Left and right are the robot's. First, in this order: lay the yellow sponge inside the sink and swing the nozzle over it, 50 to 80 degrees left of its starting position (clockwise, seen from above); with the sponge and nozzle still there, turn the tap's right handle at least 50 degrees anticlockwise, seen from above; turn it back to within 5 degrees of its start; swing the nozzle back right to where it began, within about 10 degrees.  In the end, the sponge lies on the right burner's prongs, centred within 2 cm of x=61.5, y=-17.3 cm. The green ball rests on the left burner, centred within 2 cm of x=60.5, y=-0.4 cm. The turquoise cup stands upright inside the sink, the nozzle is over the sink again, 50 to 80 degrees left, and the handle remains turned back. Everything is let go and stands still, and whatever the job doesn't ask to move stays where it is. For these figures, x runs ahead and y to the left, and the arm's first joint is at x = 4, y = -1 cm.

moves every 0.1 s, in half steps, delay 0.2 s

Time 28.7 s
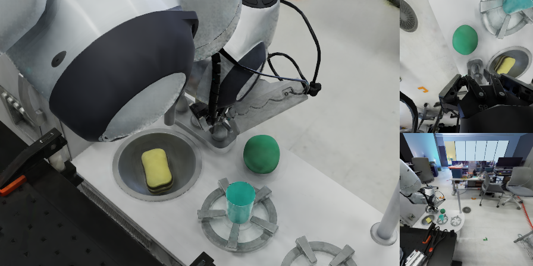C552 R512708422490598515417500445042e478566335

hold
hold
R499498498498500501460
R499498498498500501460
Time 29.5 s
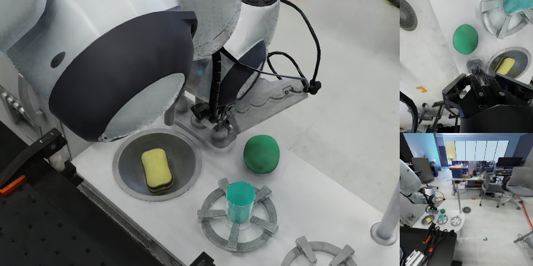C552 R512708421490598514417500444020e478566335

R497500500500484500481
R497500500500468500481
R498500501500446500490
R498500501500432500490
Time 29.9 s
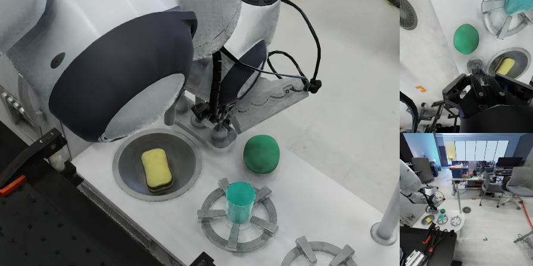C552 R512708421490599514421500439020e478567335

R498500501500424503490
R498500501500420503490
R497500500500418503490
R497500500500418503490
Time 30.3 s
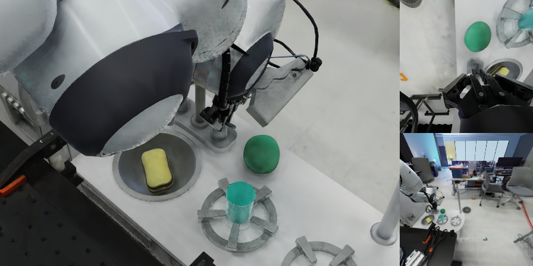C552 R512708422486599509448500415020e478570334

R497500500500422503490
R497500500500428503490
R497500500500442503490
R497500500500452503490
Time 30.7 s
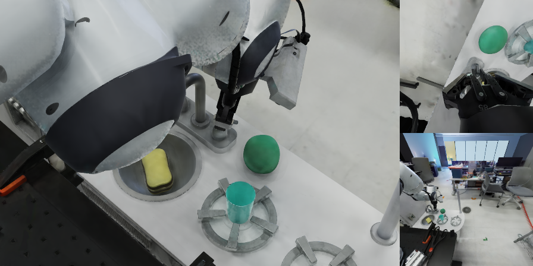C552 R512708422484599503485500401020e477574335

R497500500498466501490e483510515
R499500498498476501490e483506515
R499500498498484501490
R499500498498488501490
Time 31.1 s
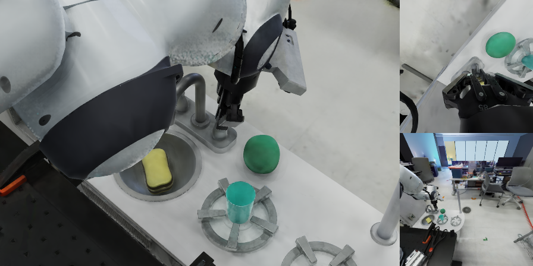C552 R512708422483599499506500400020e475576335

R499500498498494501490
hold
hold
hold
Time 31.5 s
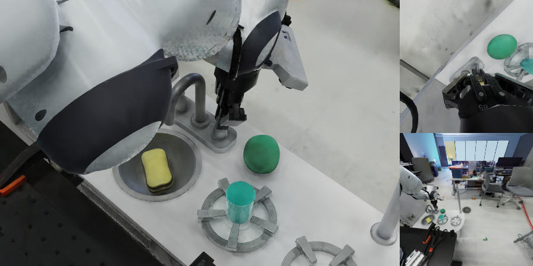C552 R512708422484599498511500401020e474576336

hold
hold
hold
hold
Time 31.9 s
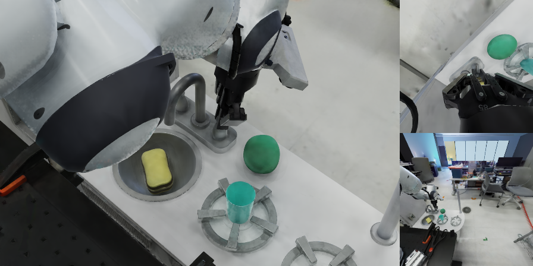C552 R512708422483599498511500401020e474577337

hold
hold
R499500498501516502490
R498500497501532502490
R498500497500556500490
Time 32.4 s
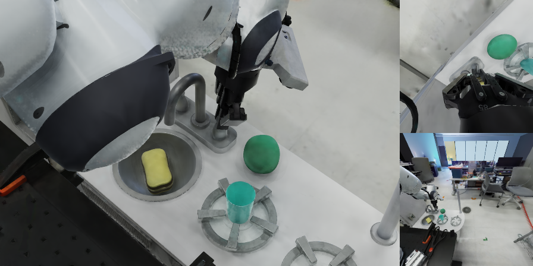C552 R512708422483599498510500401020e474577337

R498500497500572500490
R498500497502582499490
R498500497502586496490
R498500497504588495490
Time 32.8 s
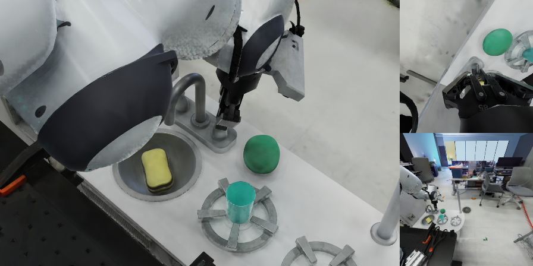C552 R512708422481598501482497402020e475575336

R496500498504588495490
R496500498505584494490
R497500500504578492490e497452512
R497500500504564492490e493458515
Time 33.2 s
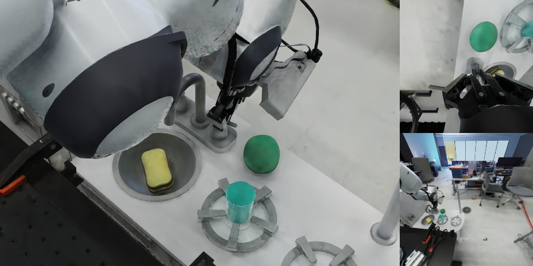C552 R512708422482598507443496418020e476571336

R497500500504552492490
R497500500504538492490
R497500500504530492490
R497500500504522492490
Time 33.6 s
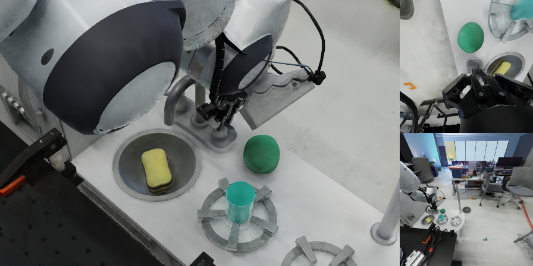C552 R512708421486598511423496436020e475567338

R497500500504516492490
R497500500504512492490
R497500500505508494490
R497500500505506494490
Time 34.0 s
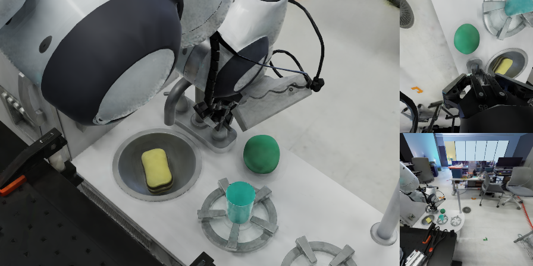C552 R512708421487598512419496441020e475566338

R497500500505506494490
R497500500505506494490
R497500500505506494490
R497500500505506494490
R497500500505506494490
R497500500505506494523
R497500500504506495523
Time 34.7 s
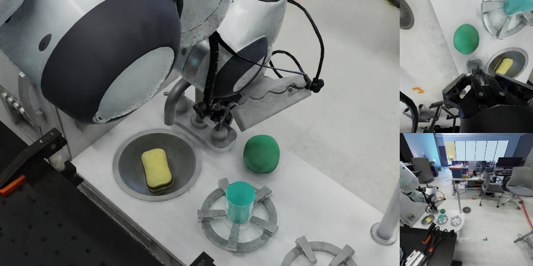C552 R512708421487598512419496442020e475566338

R497500500504504495523
R498498501504504495514
R497474502504504495506
R498450501
